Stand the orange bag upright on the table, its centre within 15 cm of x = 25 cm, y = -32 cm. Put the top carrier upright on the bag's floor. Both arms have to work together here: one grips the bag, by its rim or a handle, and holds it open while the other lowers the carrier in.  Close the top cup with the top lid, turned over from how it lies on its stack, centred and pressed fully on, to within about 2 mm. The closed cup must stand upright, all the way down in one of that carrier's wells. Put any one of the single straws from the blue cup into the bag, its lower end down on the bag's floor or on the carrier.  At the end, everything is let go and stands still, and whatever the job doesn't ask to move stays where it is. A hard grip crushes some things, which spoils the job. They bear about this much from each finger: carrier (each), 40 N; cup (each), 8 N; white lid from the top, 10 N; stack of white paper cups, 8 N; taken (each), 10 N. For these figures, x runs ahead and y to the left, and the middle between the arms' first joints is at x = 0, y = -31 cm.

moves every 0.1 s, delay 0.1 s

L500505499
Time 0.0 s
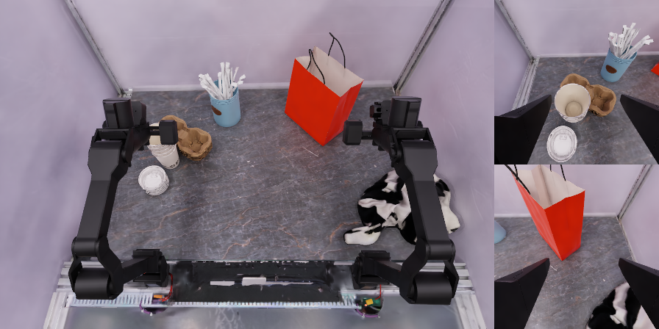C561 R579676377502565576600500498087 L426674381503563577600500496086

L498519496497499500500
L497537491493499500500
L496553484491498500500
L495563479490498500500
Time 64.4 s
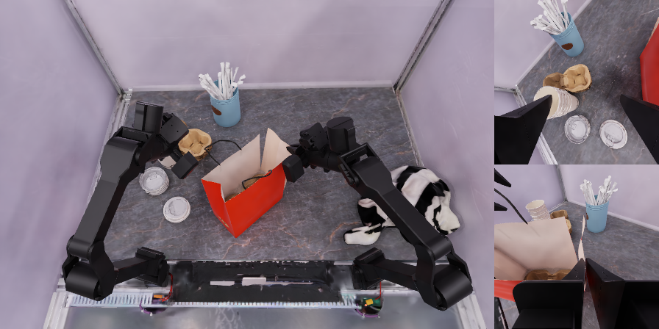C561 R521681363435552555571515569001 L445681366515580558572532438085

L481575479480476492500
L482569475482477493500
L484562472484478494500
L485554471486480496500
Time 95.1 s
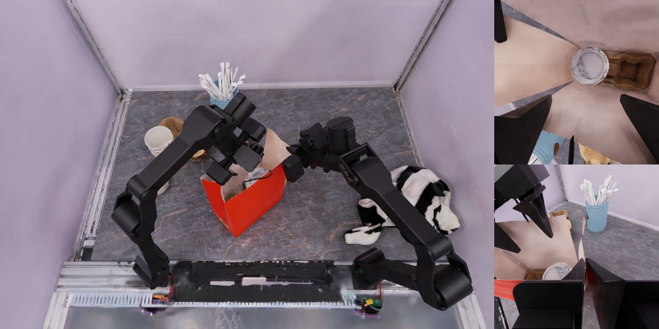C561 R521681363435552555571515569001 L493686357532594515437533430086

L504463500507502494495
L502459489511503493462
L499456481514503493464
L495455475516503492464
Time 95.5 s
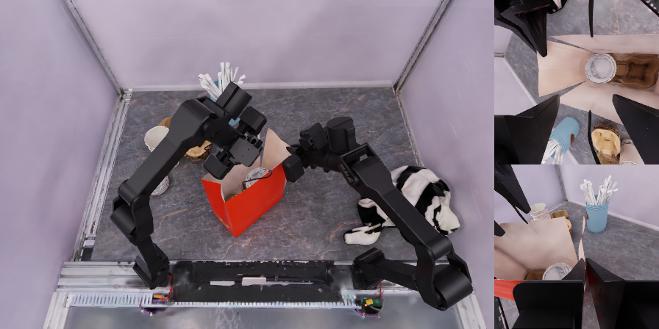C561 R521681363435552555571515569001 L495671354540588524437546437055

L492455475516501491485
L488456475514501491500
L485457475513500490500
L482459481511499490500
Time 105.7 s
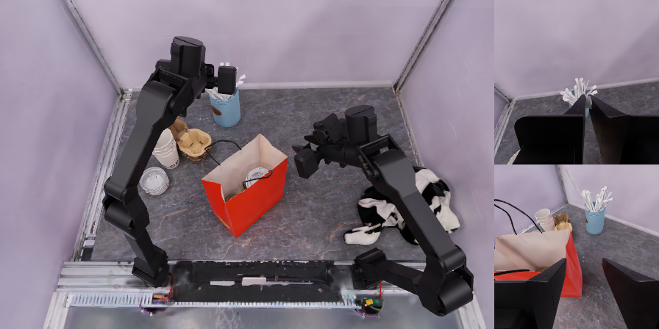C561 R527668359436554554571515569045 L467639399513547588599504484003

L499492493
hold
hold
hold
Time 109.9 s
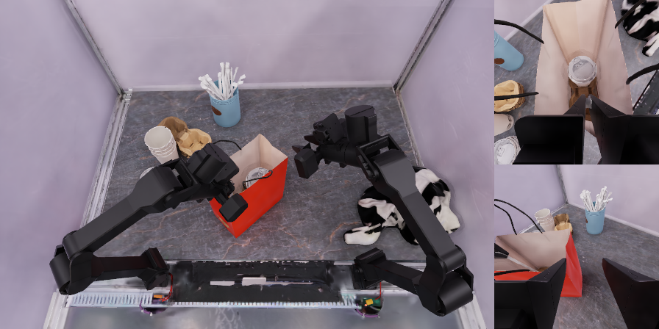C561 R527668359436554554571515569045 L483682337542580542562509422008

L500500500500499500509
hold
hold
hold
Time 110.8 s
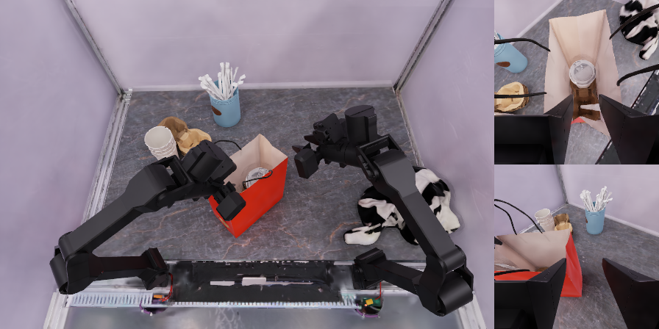C561 R527668359436554554571515569045 L482674336544578544562509422032

L494462495501500498513
L494462494501500498507
L494463495502500498513
L494463494502500498507
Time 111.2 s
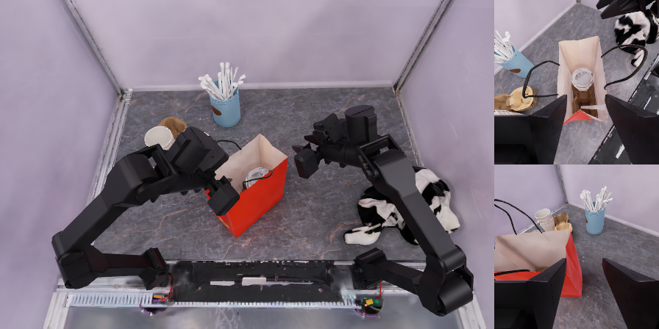C561 R527668359436554554571515569045 L480658334546576545562509422048

L497477497501500499505
L499493499
hold
hold
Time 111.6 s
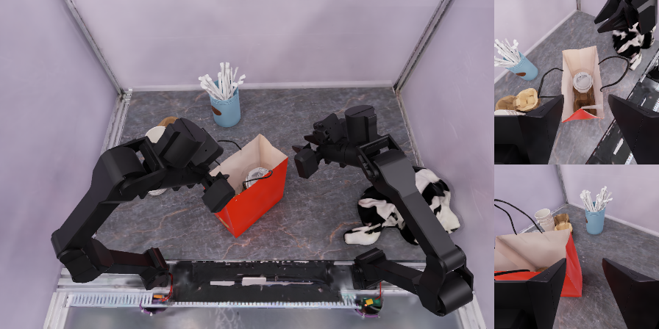C561 R527668359436554554571515569045 L479651333547575546562510422055

hold
hold
hold
hold
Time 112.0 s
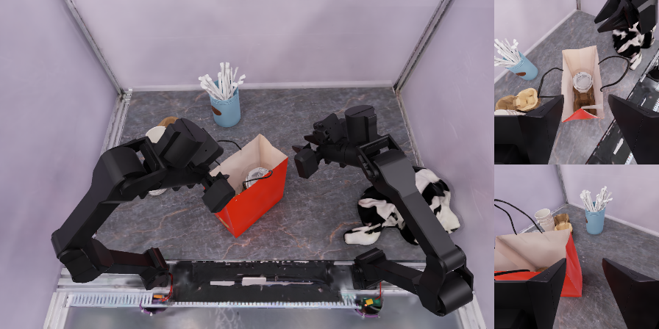C561 R527668359436554554571515569045 L479651333547575546562510422055

hold
hold
hold
hold
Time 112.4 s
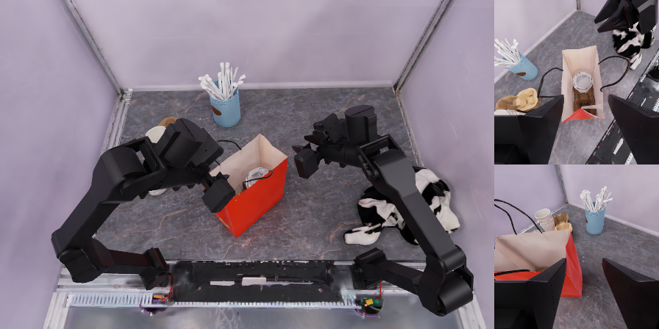C561 R527668359436554554571515569045 L479651333547575546562510422055

hold
hold
hold
hold
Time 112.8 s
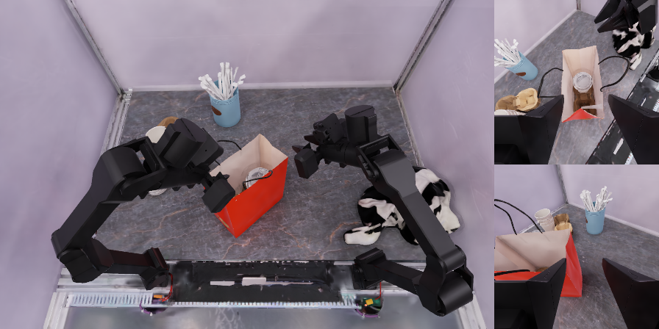C561 R527668359436554554571515569045 L479651333547575546562510422055

done
